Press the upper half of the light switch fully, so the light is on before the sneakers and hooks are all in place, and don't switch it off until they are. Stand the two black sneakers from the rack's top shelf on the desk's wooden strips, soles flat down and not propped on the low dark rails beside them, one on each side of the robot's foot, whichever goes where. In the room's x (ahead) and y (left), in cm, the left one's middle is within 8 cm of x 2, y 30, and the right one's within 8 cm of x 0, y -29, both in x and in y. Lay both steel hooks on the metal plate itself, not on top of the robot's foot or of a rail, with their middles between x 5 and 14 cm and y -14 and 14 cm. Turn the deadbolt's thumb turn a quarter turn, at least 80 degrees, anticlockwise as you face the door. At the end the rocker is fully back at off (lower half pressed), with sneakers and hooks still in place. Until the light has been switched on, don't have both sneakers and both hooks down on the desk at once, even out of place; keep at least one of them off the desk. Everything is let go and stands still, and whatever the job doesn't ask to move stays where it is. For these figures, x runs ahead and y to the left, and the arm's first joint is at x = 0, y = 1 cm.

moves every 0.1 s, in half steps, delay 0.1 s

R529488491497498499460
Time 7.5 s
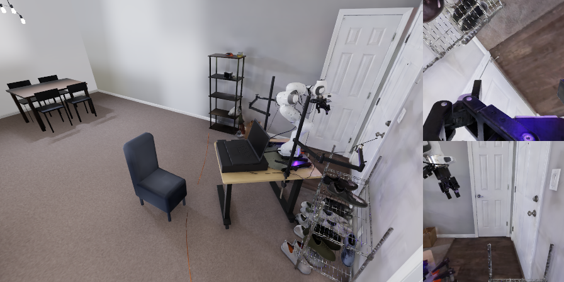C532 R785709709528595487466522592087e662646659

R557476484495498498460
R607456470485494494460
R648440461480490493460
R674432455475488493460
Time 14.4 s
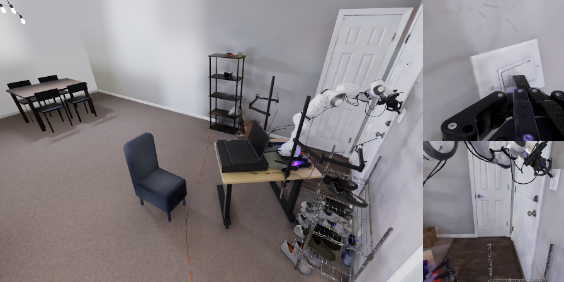C532 R921681656557565449460576552000e766648670

R468580623517510449500
R477596626519512441500
R480604619523512439500
R476576580518508455500
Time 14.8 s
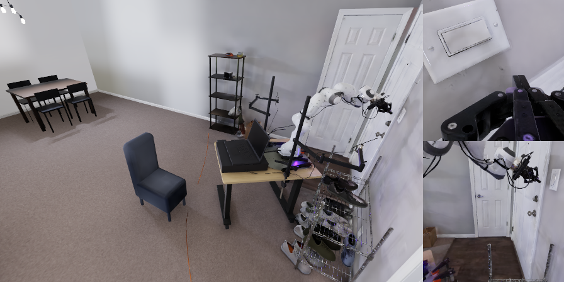C532 R922691674570551450481580556000e764646674

R487572579520508454500
R499572583522510446500
R517586596523510439500
R530604602525510438500
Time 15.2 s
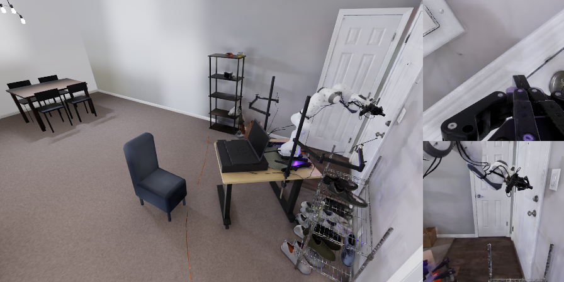C532 R922702689580535452503578563000e765648679

R546606594523512439500
R562598582523512439500
R571582565520510443500
R575570552517508449500
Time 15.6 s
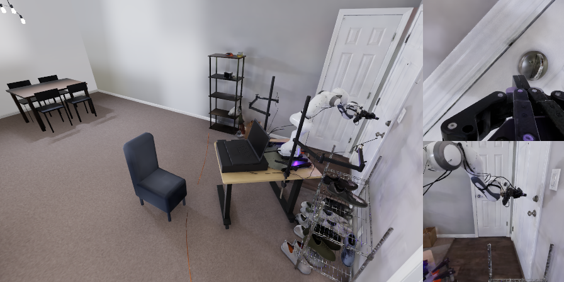C532 R928721706586513451529566569000e774662690

R564550533514508460500
R553532521512506468500
R537510509511506478500
R525496500507504484500
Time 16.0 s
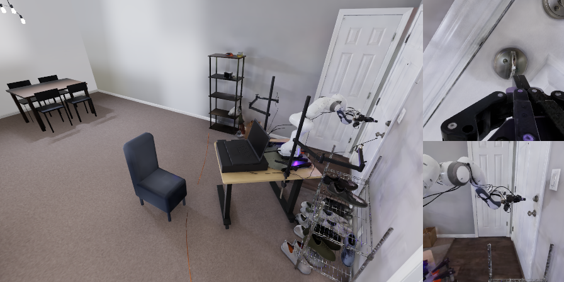C532 R935729711587503450539558572000e781675696

R514488492506504490500
R508488489505504493500
R503492489505504493500
R501496490504504495500
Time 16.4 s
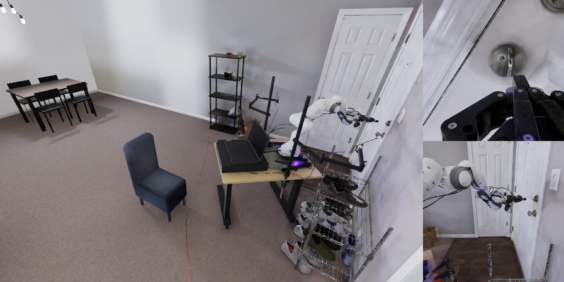C532 R937728712586501450541556572000e782678696

R500500491504502495500
R499502494
R499502494
R498500497
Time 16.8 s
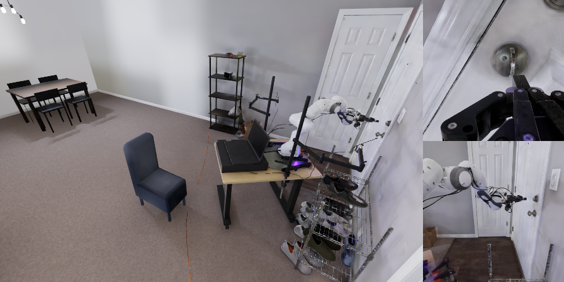C532 R937728711586500449543554572000e783679697

hold
hold
hold
R518502487499500503539
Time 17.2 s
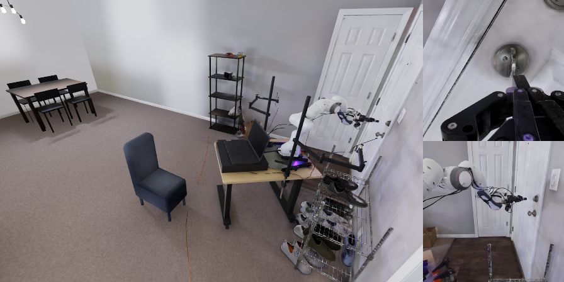C532 R937728711586499449543553572000e783679696

R540504477499500503539
R559506469499500503536
R574510468499498503528
R570510474499498503519
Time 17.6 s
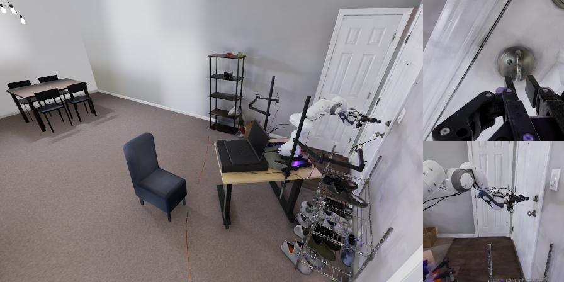C532 R942727706585499448545553572028e785683695

R562510484497498504510
R551508492
R540506498
R532506500
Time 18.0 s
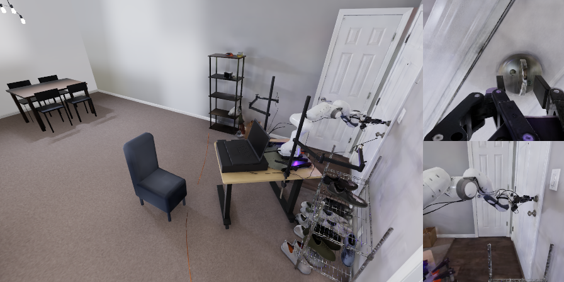C532 R949728702586497448545553572039e788692693

R526506501501500506500
R518508504501500506500
R514508504502500508500
R510508506502498508500
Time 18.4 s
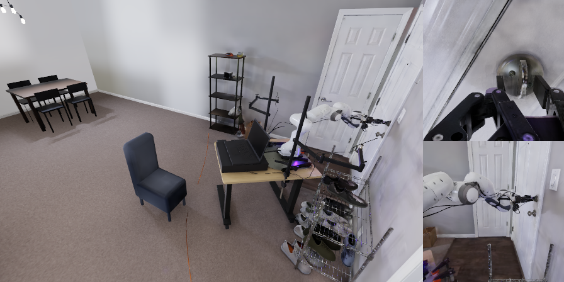C532 R951728702585497448545553571039e789696692

R507508505502498508500
R505508504502498508500
R505508504502500508500
R504506503501500506500
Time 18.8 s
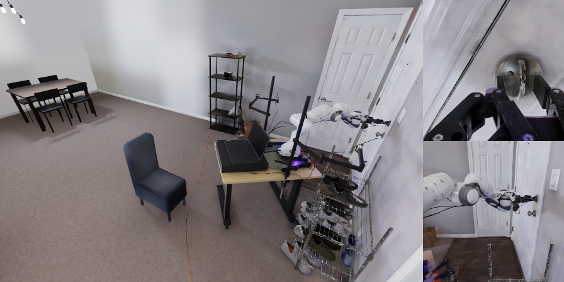C532 R952728702586498449544554572039e790698692

R504504503
R501504502
hold
hold
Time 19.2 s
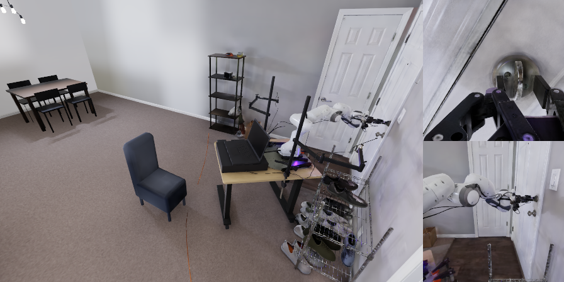C532 R952729702586500449543554572039e790699692

hold
hold
hold
R498498501500500500461
R498498501500500500461
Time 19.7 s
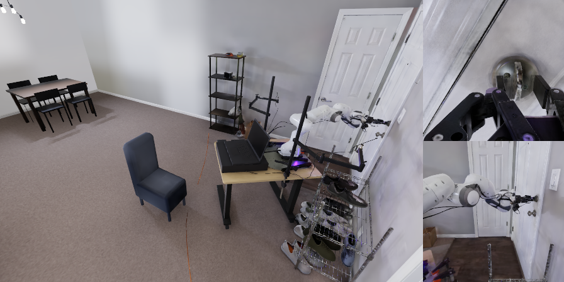C532 R952729702586500449543554572037e790699692

R498498501500500500464
R498498501500500500473
R497498502500500500482
R497498502500500500491
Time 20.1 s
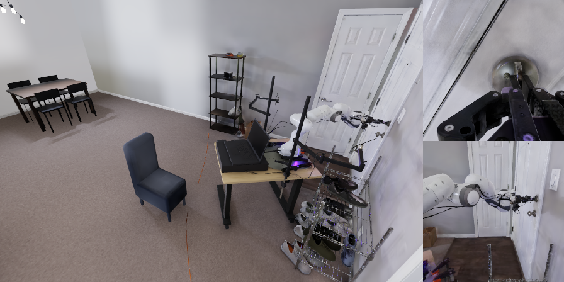C532 R952729702586500449543554572007e790699692

R497498502476500514493
R497498502452500529493
R497498502419500548493
R497500502397500562493
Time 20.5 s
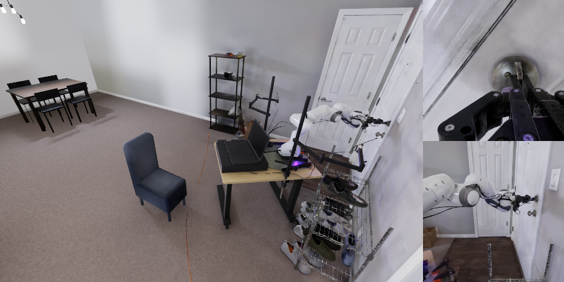C532 R952729702586500449536572560007e790699692

R497500504380500572493
R497500504376500574493
R497500504405500556493
R497500504405500556493
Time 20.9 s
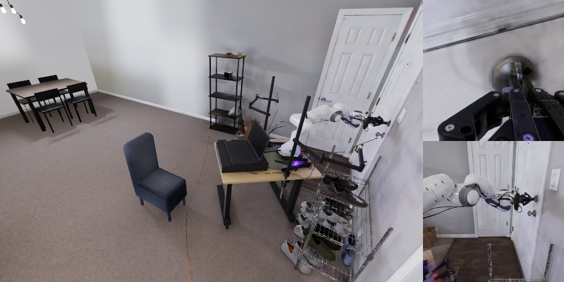C532 R952729702586501449504599509007e790699693

R497502504397500558493
R497502504404500554493
R497502504418500546493
R497502504448502529493
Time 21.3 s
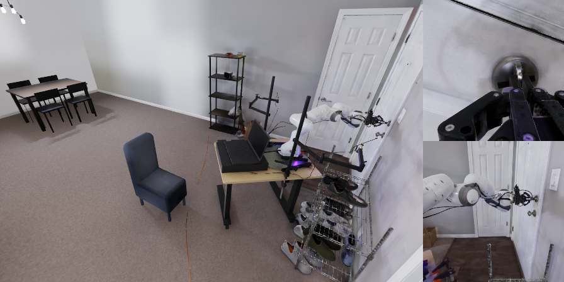C532 R952728702586501449480592467007e790699693

R497504504469502515493
R497504504485502506493
R497504504492502502493
R497504504494502501493
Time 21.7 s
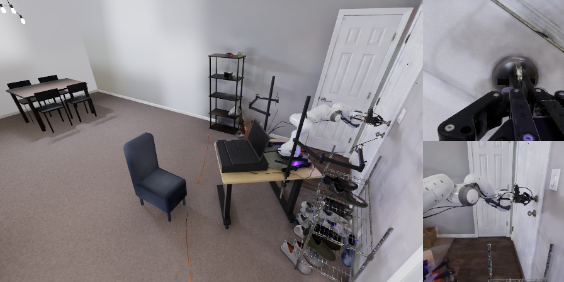C532 R952728702586501449472584454007e790699693

R497504504494502501493
R497504504494502501493
R497504504494502501493
R497504504494502501493
R497504504495502498493
R497504504
R497504504
R497504504
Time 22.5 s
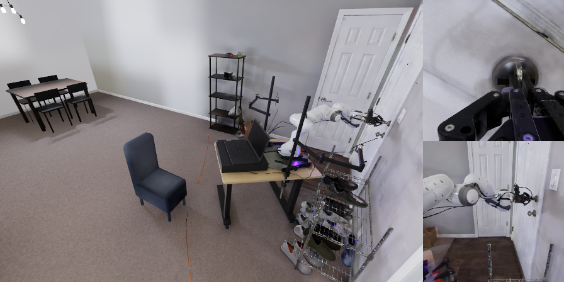C532 R952728702586501449472584453007e790699693

R497504504
R497504504
R497504504
R497504504
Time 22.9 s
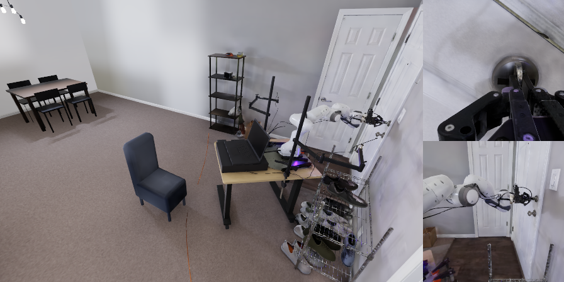C532 R952728702586500449472583452007e790700694

R497504504
R497504504
R497504504
R497504504501500502529
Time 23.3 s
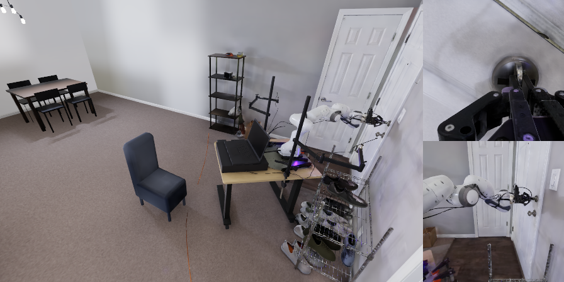C532 R952728702586499449472583452007e790701694

R497504504501500502529
R497504504501500502528
R498498497503500498520
R483492498503500498511
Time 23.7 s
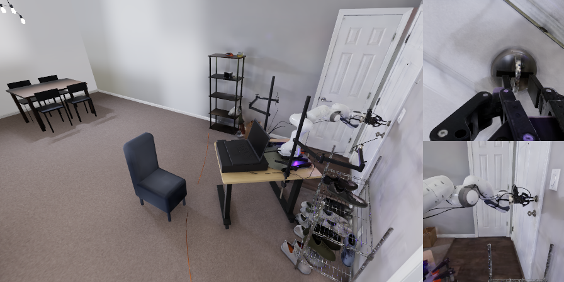C532 R951730704586500449471582450029e789701695

R469492506
R444498518505502502500
R423498530505502502500
R397522526510508510500
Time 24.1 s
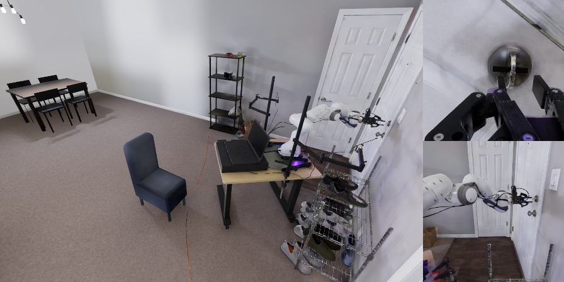C532 R947732707585500448470582451036e787696697

R380548515517514518500
R366584495524522530500
R359608483531528538500
R357620475532532541500
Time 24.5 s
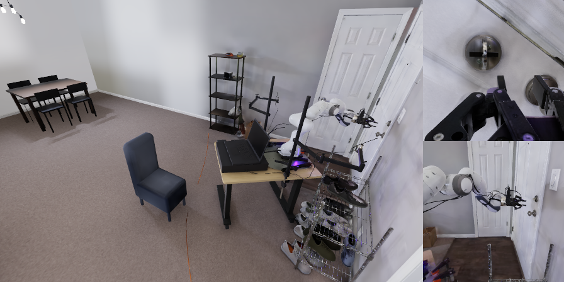C532 R932744710578515440455581463036e784686701

R360624471530532545500
R364622466530532545500
R368622462530532545500
R374620456530532545500
